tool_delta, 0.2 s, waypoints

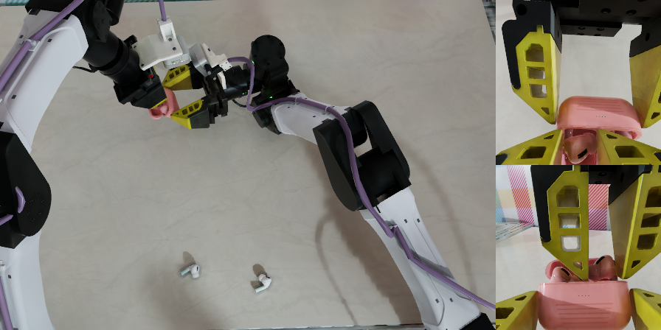R -143 701 447, -94 -4 -35, -35 3 94, 60. L -166 679 453, 37 92 11, 40 -5 -92, 22. Camera 795, -1 91 42, 100 1 0

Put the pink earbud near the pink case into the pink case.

R502501500500500501486 L505499495501502501498
